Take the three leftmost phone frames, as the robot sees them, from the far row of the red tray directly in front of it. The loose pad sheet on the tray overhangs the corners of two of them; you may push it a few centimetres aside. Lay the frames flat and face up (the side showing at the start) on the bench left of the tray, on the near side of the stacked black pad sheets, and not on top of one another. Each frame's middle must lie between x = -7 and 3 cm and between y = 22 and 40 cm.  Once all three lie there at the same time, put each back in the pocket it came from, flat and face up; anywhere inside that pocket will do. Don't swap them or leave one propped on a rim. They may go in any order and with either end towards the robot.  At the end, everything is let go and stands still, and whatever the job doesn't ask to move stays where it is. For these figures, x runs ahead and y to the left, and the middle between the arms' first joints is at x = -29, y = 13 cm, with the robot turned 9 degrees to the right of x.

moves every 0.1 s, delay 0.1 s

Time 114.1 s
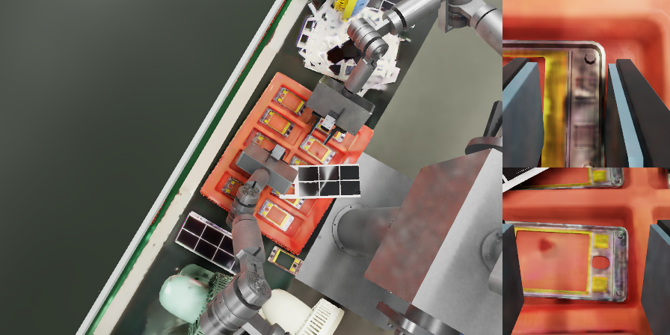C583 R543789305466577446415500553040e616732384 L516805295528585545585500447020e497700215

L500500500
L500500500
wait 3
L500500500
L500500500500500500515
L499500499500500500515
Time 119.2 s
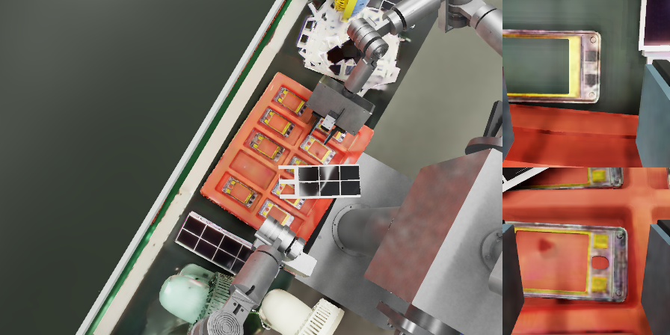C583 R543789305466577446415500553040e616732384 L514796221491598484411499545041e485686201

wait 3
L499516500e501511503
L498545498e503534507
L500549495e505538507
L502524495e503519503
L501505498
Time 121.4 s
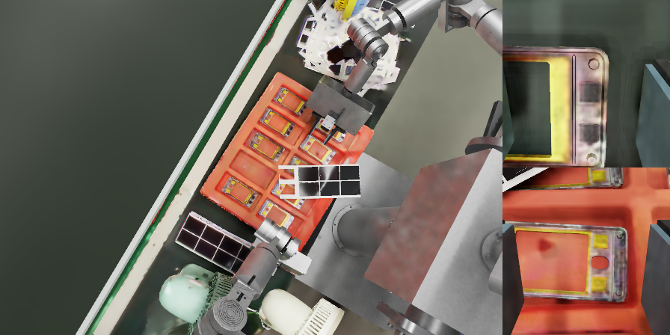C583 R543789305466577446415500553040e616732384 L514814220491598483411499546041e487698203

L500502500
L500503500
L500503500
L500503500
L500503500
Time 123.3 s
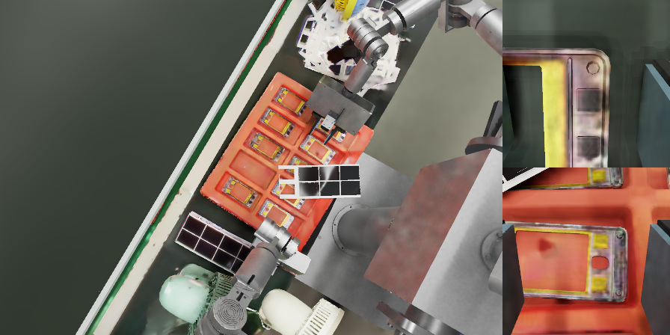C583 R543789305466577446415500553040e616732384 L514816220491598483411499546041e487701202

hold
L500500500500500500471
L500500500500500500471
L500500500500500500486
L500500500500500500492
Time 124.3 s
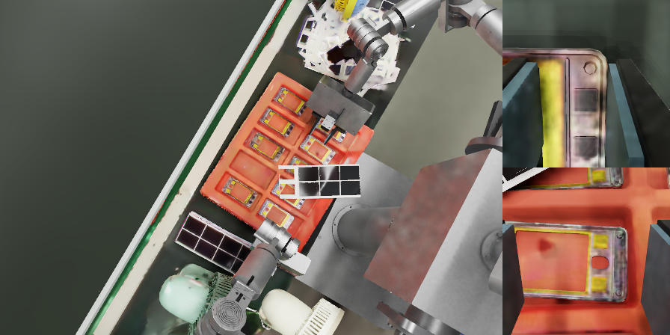C583 R543789305466577446415500553040e616732384 L513815219491598483411499546020e486699202

L500466500
L499463501
L499463501
L497466510
L495470519
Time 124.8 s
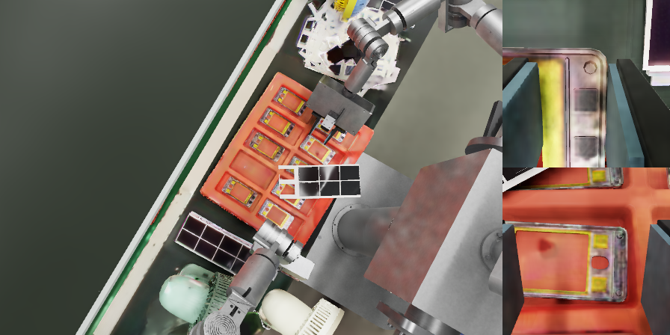C583 R543789305466577446415500553040e616732384 L513797219491598483411500546020e484687199

L497484512
L499497503
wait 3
Le500500500
L500500501500497500490e501500501
L501501502500492500490e501500502
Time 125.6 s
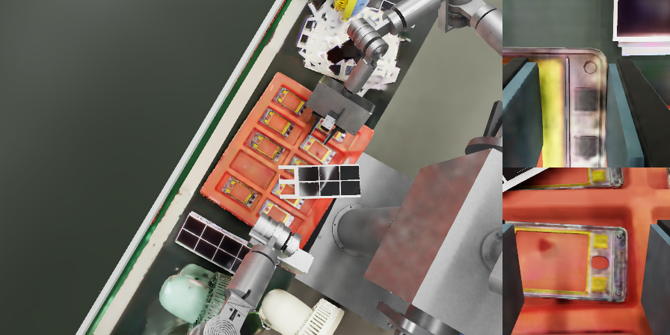C583 R543789305466577446415500553040e616732384 L512791223491598484411499545020e484682199

L502501503500488501490e502500503
L502502504501485501490e502500503
L503502506501483501490e502500503
L503502507500480501490e503501505
L503503509501477501490e503500505
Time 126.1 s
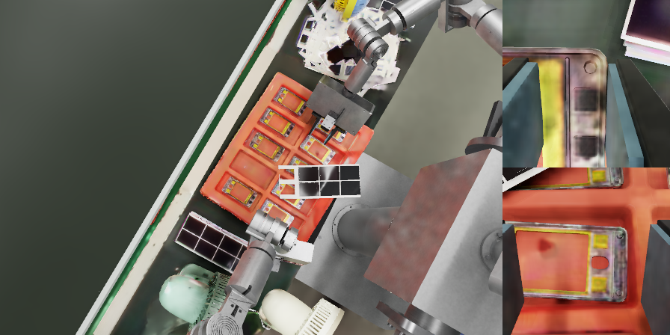C583 R543789305466577446415500553040e616732384 L513792226494598482402498518020e485683200

L502503510501475502490e504500505
L503503511501473502490e504501506
L503503513501470502490e504501506
L502503515501469502490e505501506
L501503517501468502490e505500507
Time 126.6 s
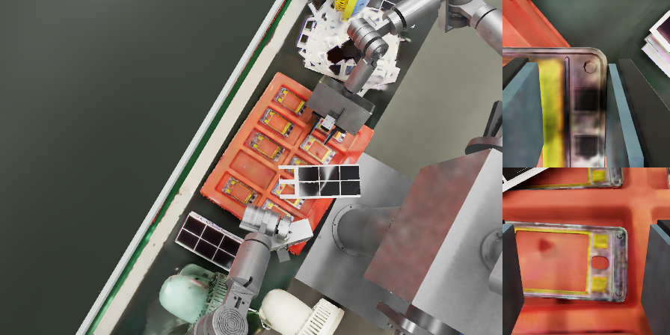C583 R543789305466577446415500553040e616732384 L515794232501599483407495465020e487683203

L501503518501467502490e506500507
L500502520501466502490e506501507
L500502521501465502490e506501507
L499502523501465502490e506501507
L498501524501466502490e506501507
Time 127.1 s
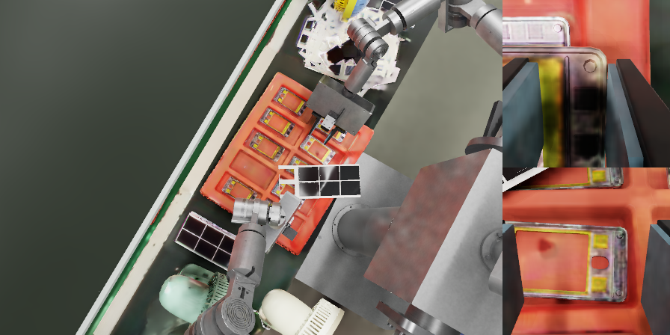C583 R543789305466577446415500553040e616732384 L515795243507599488450494414020e490683207

L497501524502466501490e505501506
L496500525502466501490e505501506
L495499525501467501490e506501506
L495499526502468500490e506501506
L494499526503469500490e505501505
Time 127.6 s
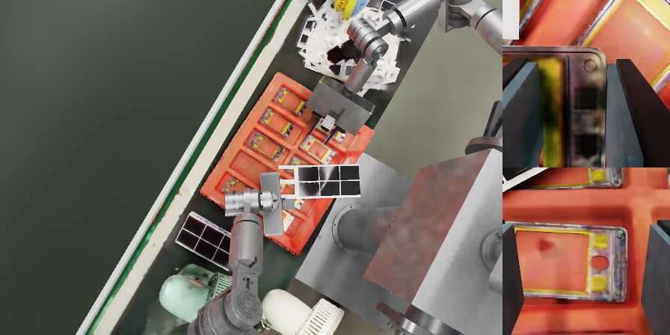C583 R543789305466577446415500553040e616732384 L513795257511599498515496401020e493684210

L494498524502471499490e505501505
L494497523502473499490e505500505
L494497522503475499490e505500504
L494497520503477498490e504500504
L494497518502479498490e504501504
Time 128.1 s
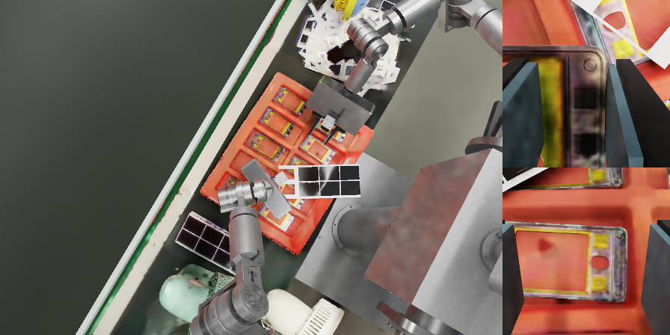C583 R543789305466577446415500553040e616732384 L510794270511599509564500423020e496684213

L495496516501483499490e504501504
L496497514502486499490e503501503
L497498511502488499490e502500502
L497498507501492499490e501501501
L498499504500496499490e501501501
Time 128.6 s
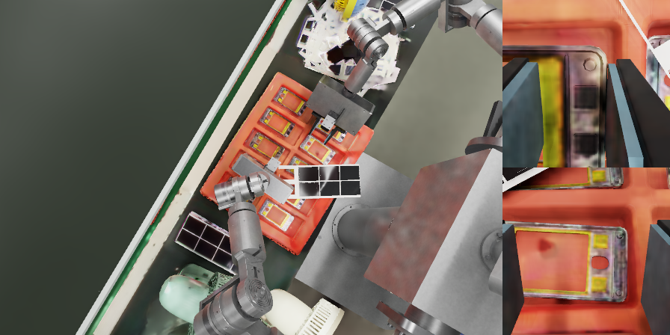C583 R543789305466577446415500553040e616732384 L507792278510598516584501445020e497684214

Le501500501
hold
hold
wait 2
L500512501e501509502
L500536501e503529504
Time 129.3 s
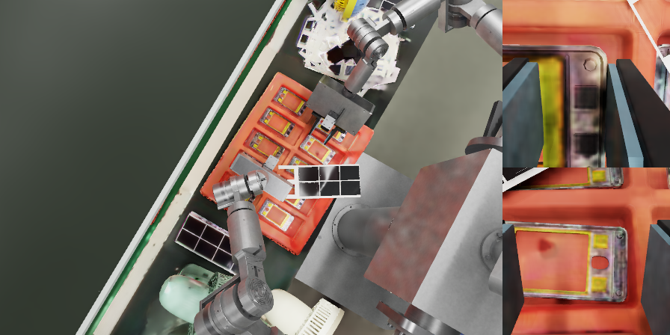C583 R543789305466577446415500553040e616732384 L506793279510598516585500448020e498685215

L502540499e503533504
L503520498e501516501
L501504499
hold
hold
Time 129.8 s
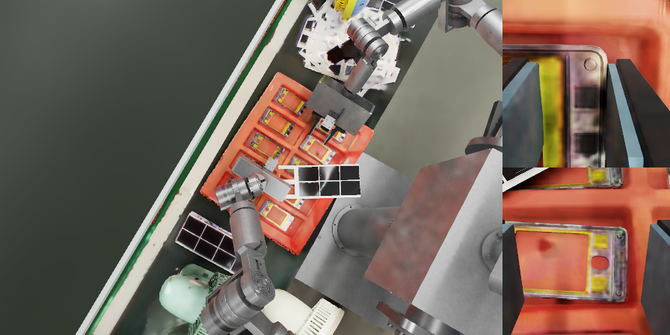C583 R543789305466577446415500553040e616732384 L507804279510598516585500448020e499695216

hold
L500501500
L500502500
hold
L500502500
L500503500
L501503500
L500502500
L500502500
L500503500e496507496
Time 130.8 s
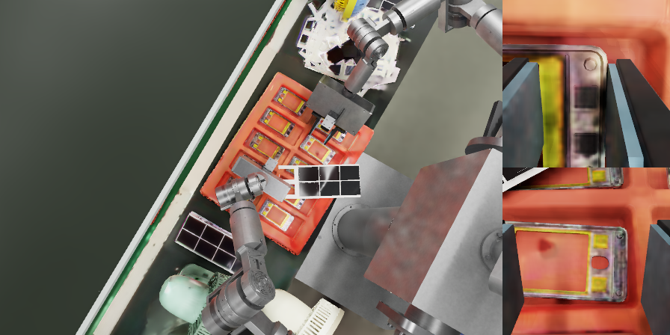C583 R543789305466577446415500553040e616732384 L507805279510598516585500448020e499696216

L500503500e496507496
L501503500
L500500500
L500500500
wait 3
L500500500
L500499500500500500514
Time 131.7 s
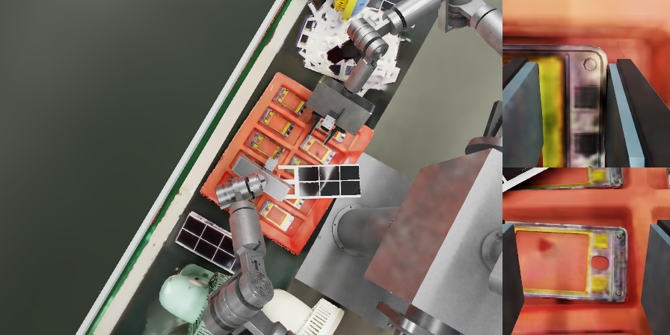C583 R543789305466577446415500553040e616732384 L507806279510598516585500447020e498698216

L500500500500500500514
L500500500500500500507
hold
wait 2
L500495500
L500490500
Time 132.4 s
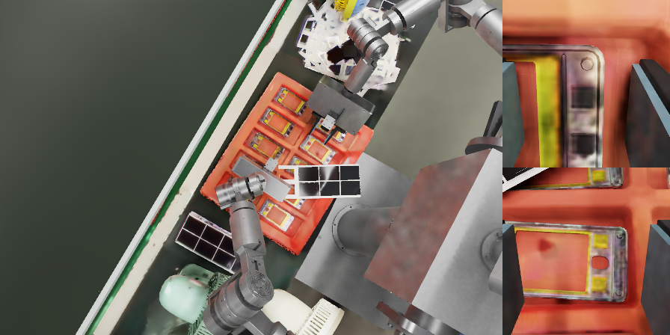C583 R543789305466577446415500553040e616732384 L507806279510598516585500447034e498697215

L499482500
L498475499
L495466495
L493460490
L494476494e491483489
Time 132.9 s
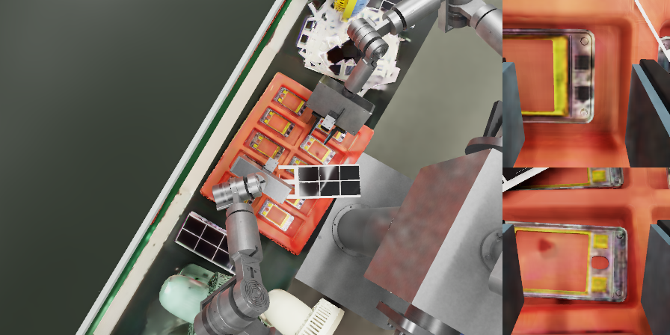C583 R543789305466577446415500553040e616732384 L506793277510598516585499447034e496687213

L497494500e495499495
hold
hold
hold
hold
